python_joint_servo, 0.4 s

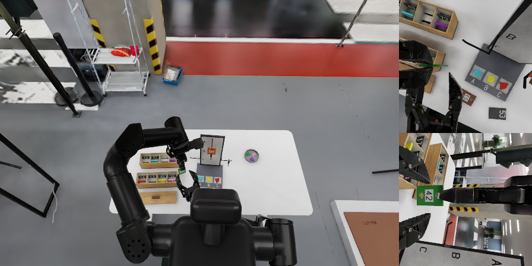R joints -18 -17 74 -106 -25 8 -53, 405 143 157, 91 39 -17, 39 -92 1, 60. L joints -124 26 -130 -101 100 62 -13, 419 157 188, -3 -1 -100, -91 -41 3, 5. Camera -123 37 1324, 57 2 -82, 4 -100 0
right.servo_j([-0.317, -0.304, 1.288, -1.858, -0.434, 0.147, -0.917])
right.gripper.move(0.060)
left.servo_j([-2.166, 0.454, -2.269, -1.759, 1.744, 1.085, -0.224])
left.gripper.move(0.005)

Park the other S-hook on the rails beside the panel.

right.servo_j([-0.291, -0.372, 1.256, -2.038, -0.464, 0.231, -1.094])
right.gripper.move(0.026)
left.servo_j([-2.176, 0.508, -2.318, -1.763, 1.559, 1.031, -0.372])
left.gripper.move(0.000)
